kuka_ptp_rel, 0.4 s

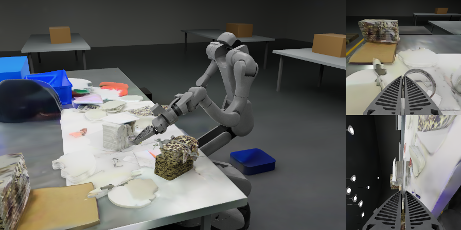R joints -155 -47 25 -107 118 -19 52, 250 -330 99, 88 46 -14, -12 -6 -99, 7. L joints 62 2 -7 -129 17 79 -26, 649 286 164, 84 -3 -54, -3 -100 1, 4. Camera 965 1685 821, -32 -88 -34, -94 34 0

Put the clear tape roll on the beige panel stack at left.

R: PTP_REL {A1 1.97, A2 -0.49, A3 3.50, A4 5.43, A5 4.07, A6 -4.11, A7 -1.51}
R: GRIP(0.2)
L: PTP_REL {A1 -4.55, A2 2.91, A3 -4.10, A4 6.77, A5 -0.25, A6 -0.44, A7 -1.12}
L: GRIP(0.0)
